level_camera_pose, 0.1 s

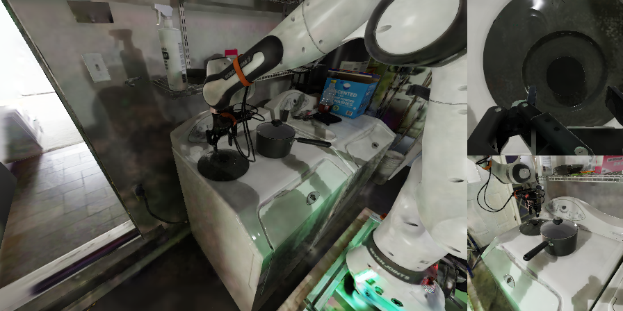R -44 407 634, 1 100 -1, -80 0 -60, 75. Camera 493, 0 58 82, 100 -1 0
R489602409501600499420500440075

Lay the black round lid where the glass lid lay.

R488602409500600500420500440076
